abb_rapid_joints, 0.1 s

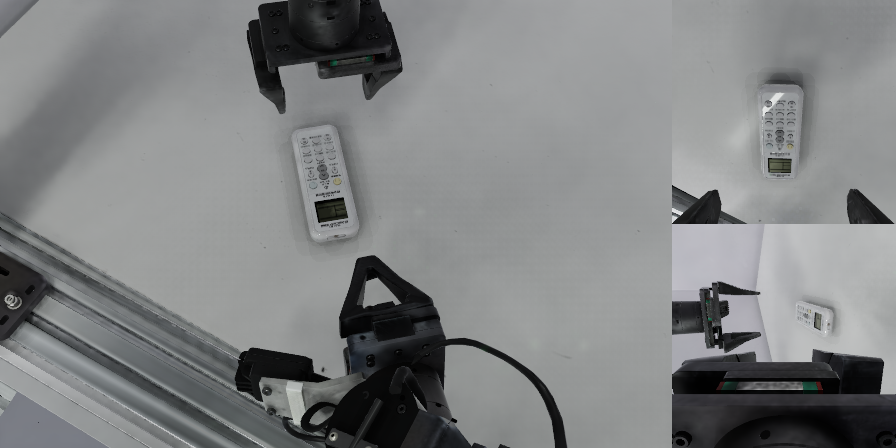R joints 90 96 42 25 47 -69, 123 6 141, 72 60 -34, -25 -23 -94, 52. L joints -42 115 102 -77 1 -82, 286 143 129, -1 0 -100, 64 -77 -1, 76. Camera -101 -81 703, 42 23 -88, 49 -87 1
T_ROB_R: MoveAbsJ [90.0,96.0,41.9,25.2,46.6,-69.4], vmax, fine, tool0;
T_ROB_R: g_MoveTo 52.0;
T_ROB_L: MoveAbsJ [-41.9,114.9,101.6,-76.6,0.7,-82.5], vmax, fine, tool0;
T_ROB_L: g_MoveTo 75.6;

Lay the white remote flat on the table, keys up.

Stop;
